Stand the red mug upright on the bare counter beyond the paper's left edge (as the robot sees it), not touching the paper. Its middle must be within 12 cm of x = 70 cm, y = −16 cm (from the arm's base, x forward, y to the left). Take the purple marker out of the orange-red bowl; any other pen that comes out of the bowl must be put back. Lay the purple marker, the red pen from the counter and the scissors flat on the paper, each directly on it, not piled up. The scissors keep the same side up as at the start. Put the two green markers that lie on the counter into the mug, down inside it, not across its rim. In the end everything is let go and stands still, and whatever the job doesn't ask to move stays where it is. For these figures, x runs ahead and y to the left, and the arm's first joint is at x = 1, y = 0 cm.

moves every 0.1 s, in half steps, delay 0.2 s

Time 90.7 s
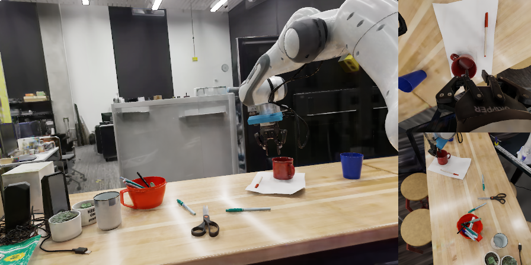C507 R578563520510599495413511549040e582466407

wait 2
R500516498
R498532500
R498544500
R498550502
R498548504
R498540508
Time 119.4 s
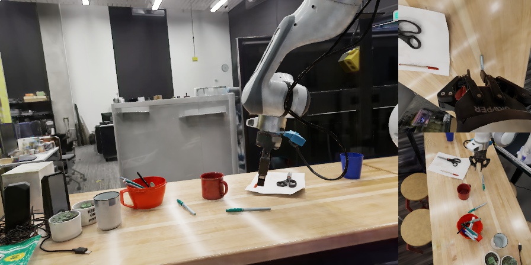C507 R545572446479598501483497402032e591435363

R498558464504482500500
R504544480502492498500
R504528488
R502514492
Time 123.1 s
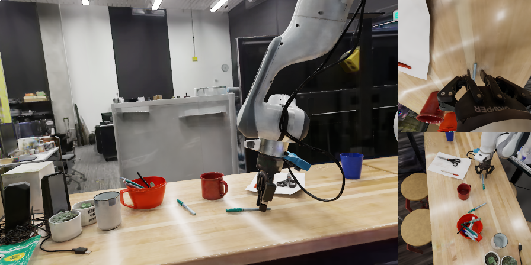C507 R544587440479598501497500400032e586438370

R504496500
R504496498
R504496498
R502496498
R500496498
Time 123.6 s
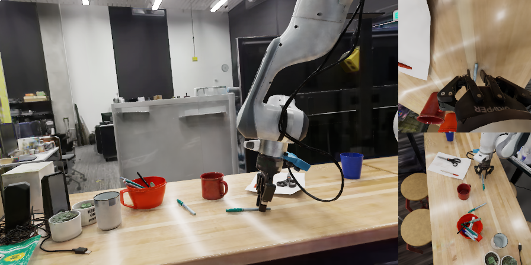C507 R544587440479598501497500400032e586438370

R500496496
R500496496
R502496498
R502496498
R502498498
R502498496
R502500496
R502500496
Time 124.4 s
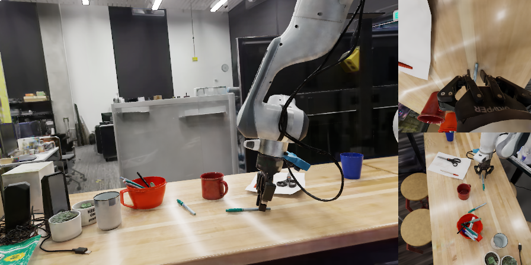C507 R544587440479598501497500400032e586438370

R502500496
R502500496500500500468
R502500496500500500468
R502500496500500500471
R500502498500500500479
R500476500500500500488
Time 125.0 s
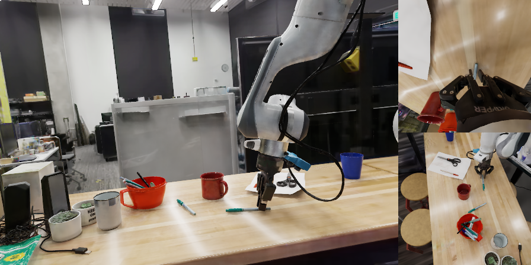C507 R545587440479598501497500400012e586438370

R498450500500500500492
R498428486490516496492
R498414468480532490492
R496400452468552484492
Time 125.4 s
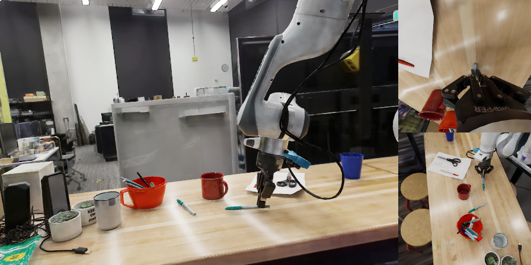C507 R544583440479598501497500400008e588437366

R494392442460566478492
R486390450454574476492
R476390462454578474492
R466402484452578472492
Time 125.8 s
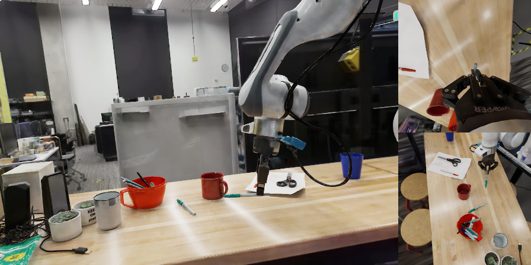C507 R542571433484598490474486404008e593434357

R460414502452578470492
R454428522450578468492
R448440536450580468492
R436452556448580468492
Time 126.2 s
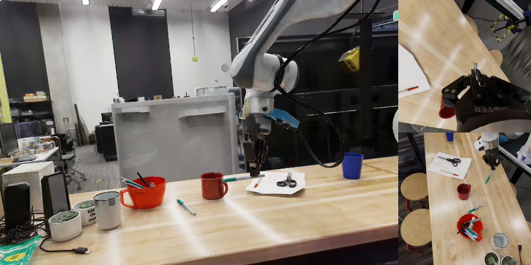C507 R537553427486595471436469430008e594433354

R426460570446580470492
R420468588444580470492
R420474602442580470492
R420480612442580470492
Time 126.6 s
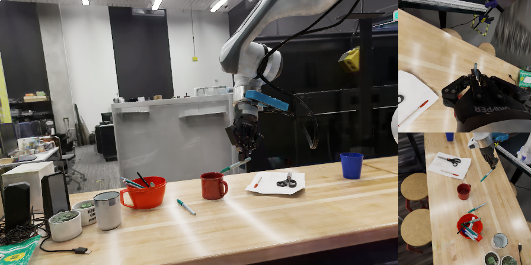C507 R528543432482588455412466468008e590436365

R422484618442578468492
R422486624442578468492
R424488628442576468492
R432492624446570470492
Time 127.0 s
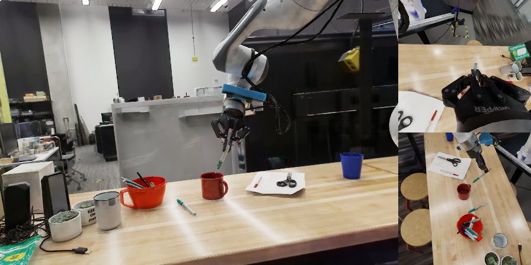C507 R517538446470577443405473513008e584444382

R440498618448564472492
R454504594458550476492
R466508572468536478492
R478512546478520482492
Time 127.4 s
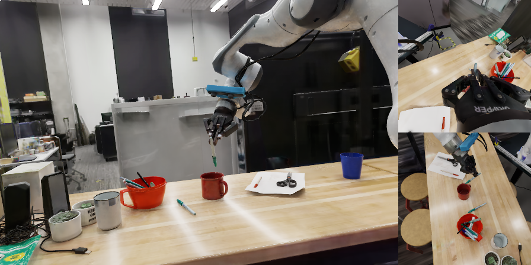C507 R508535462456566439413488549008e580455395

R486512526484512486492
R492510514488506488492
R496512508490504490492
R496512506490504490492
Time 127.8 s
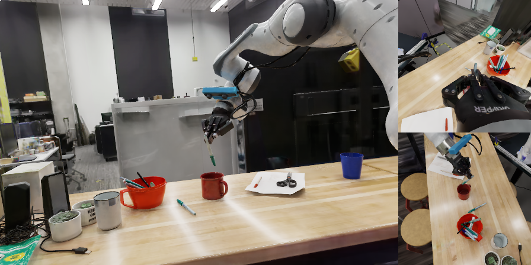C507 R506535467454564438417494556008e579460401

R498514504490504490492
R498514506492502492492
R496510506496502494492
R496506504
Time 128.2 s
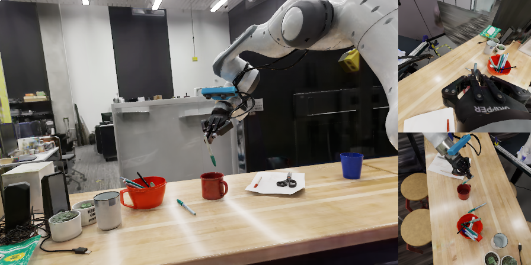C507 R506535467455563437418498557008e578462402

hold
R498496498
R500494498
R502496498
